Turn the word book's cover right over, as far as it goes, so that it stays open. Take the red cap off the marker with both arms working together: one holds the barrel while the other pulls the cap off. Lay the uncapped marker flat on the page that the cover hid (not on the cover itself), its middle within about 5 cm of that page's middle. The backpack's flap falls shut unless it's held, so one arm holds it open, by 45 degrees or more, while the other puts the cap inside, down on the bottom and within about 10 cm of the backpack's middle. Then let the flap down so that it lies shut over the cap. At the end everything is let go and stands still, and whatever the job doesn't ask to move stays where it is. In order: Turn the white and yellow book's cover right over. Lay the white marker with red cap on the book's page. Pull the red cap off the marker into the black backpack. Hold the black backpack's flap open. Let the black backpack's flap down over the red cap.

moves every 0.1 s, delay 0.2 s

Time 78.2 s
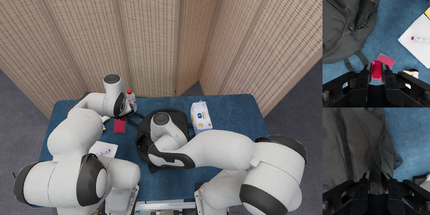C557 R499748345496600501474500403012e573623276 L449736381500600500413500451016e439626271

R511491524488502500491
R509490531485502502491
R507491533481502503491
R506492534479501503492
R505493532478501503492
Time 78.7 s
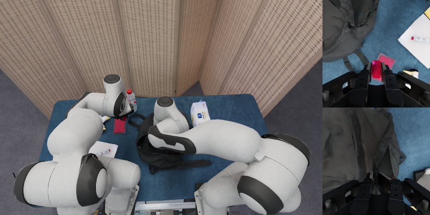C557 R503742354495599488472487405008e572623281 L449736381500600500413500451016e439626271

R504495531478501503492
R503497530477501503492
R503498529477500503492
R503499529477500503492
R504501529477500503492
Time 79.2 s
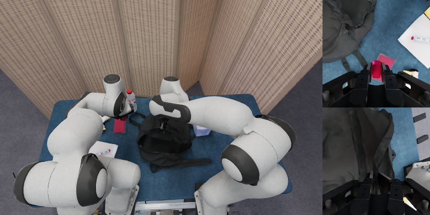C557 R505739364489592462472460413008e566623297 L449736381500600500413500451016e439626271

R504503528477500503492
R504505528477500503492
R504507526478500503492
R503508523480500502492
R502507519482500501492
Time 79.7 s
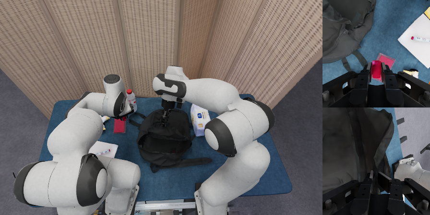C557 R507739373483577439474437427008e560629316 L449736381500600500413500451016e439626271

R502506515483499501492
R502505512484499501492
R502505509486499501492
R502502505487499501492
R502499502487499501492
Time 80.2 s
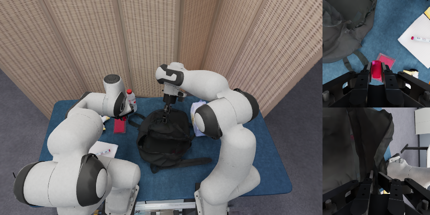C557 R508741378480562424477422442008e557637331 L449736381500600500413500451016e439626271

R501496498490498500492
R501494496492498500492
R501494497495498499492
R501495497497499499492
R501496499
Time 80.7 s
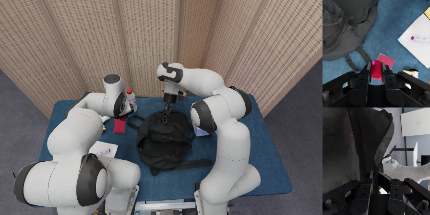C557 R508741378480553417479415451008e556642337 L449736381500600500413500451016e439626271

R501497499
R501497499
R501497499
R501498499
hold
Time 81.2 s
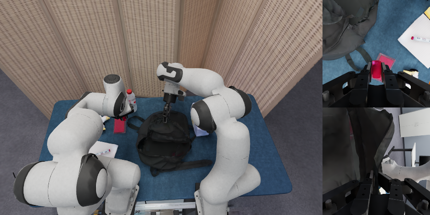C557 R508740377480552417480415452008e556643338 L449736381500600500413500451016e439626271

hold
hold
hold
hold
hold
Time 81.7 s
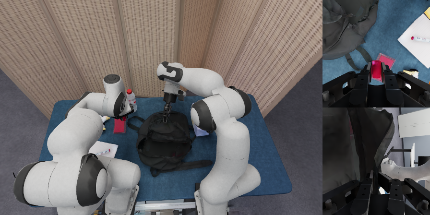C557 R508739377480551416480414452008e556643338 L449736381500600500413500451016e439626271

hold
hold
hold
hold
L509500496500503501490
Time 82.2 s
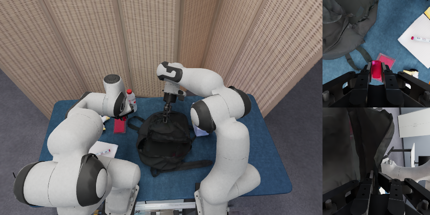C557 R508740377480551416479415452008e555643338 L449736381500600500413500451016e439626271

L518500491500506502490
L530501484500511505490
L539502478501514506490
L540503475501514507490
L540504473502514507490
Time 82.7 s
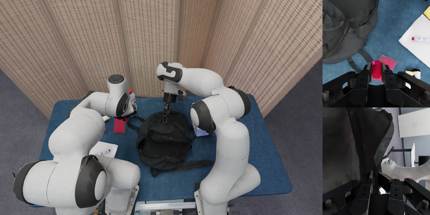C557 R508740377480551416479415453008e555643338 L456736378496600499409497459016e439626270

L539504471502514508490
L540504471502514508490
L529504477502510506490
L529504477501509506490
L530505476501510506490
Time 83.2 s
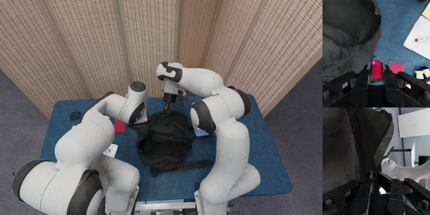C557 R508740377480551416479415453009e555643338 L471737370487599502403488478016e437628267

L535505473501511507490
L529505477501509505490
L532506476500509505490
L534507475499509505490
L539507472499510505490
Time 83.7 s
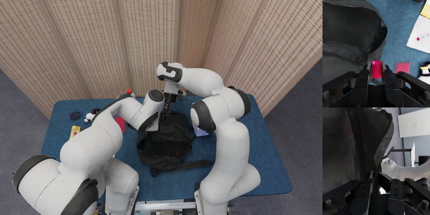C557 R508740377480551416479415453009e555643338 L482737363479598505402480492016e435628267

L534507476498507504490
L536508475497507504490
L538510475497508505490
L542512472496509506490
L536512476496507505490
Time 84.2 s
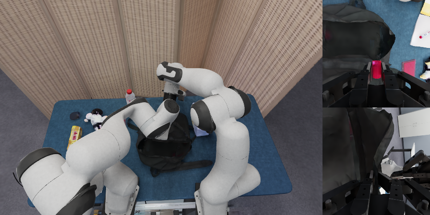C557 R508740377480551416478415453009e555643338 L493738355474596509404473506016e436627270

L531521474495506506490
L526530474494505507490
L522533475494504507490
L515542480494501506490
L509548486495499504490
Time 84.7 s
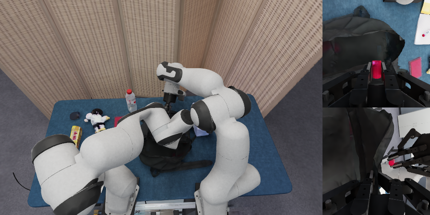C557 R508740377480551416478415453009e555643338 L502744347466594510408465518016e442624278

L504548492496498503490
L502552498498498501490
L501554501500498499490
L500554503502498497490
L499552503503499497490
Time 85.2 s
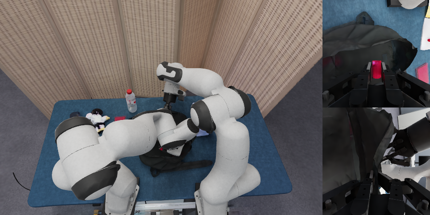C557 R508740377481551416478415452009e555643338 L504758344462592507410461519016e453622290

L500547504504499496490
L502544504504499496490
L504540504504499496490
L505537503504499495490
L505535502503500495490
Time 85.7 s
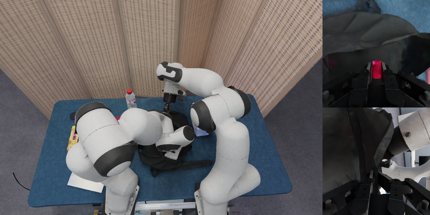C557 R508740377481552417478415452009e555643338 L502773348464592514409462518016e462622303

L506533502503500495490
L506528502503500496490
L507525503502500496490
L508520502501499496490
L507517501501499496490
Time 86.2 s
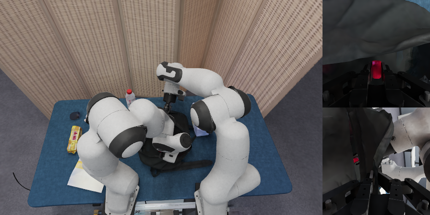C557 R508740377481552417478415452009e555643338 L502782351467591523409462518016e467625313

L507513499500499496490
L506510497499499497490
L506508495498499497516
L505507495498498497516
L504507495498498497516
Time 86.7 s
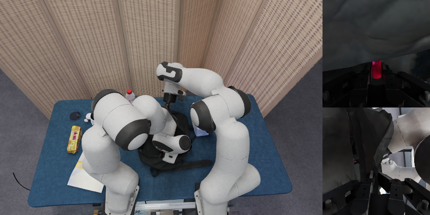C557 R508740377481552417478415452009e555643338 L503784353468591526409463518016e469626318

L504507494498498497508
L503507495498499498500
L502505496
L501503498
L500502498
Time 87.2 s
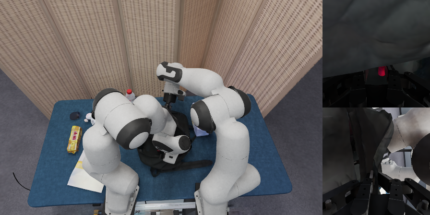C557 R508740377481552417478415452009e555643338 L504785352469592525408465517031e470627319

L500502498
L500502498
L500501498
L500501498
hold
L502492498500501500500
L504484498501501499500
L506474496
L508465494499501500500
L508453496499501500500
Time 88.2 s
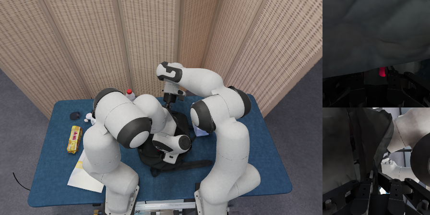C557 R508740377481552417478415452009e555643338 L505785351470593523407466516031e469626317

L507444498500500500500
L505433502500500501500
L504426503500501501500
L489422506499497500500
L475420509498493498500
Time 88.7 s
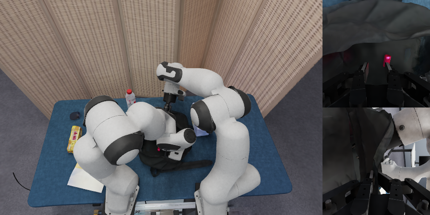C557 R508740377481552417478415452009e555643338 L511771350471594517406469515031e462623303

L459426511497489496500
L451432510496488494500
L453446504496490494500
L459458496495493494500
L471473489495497496500
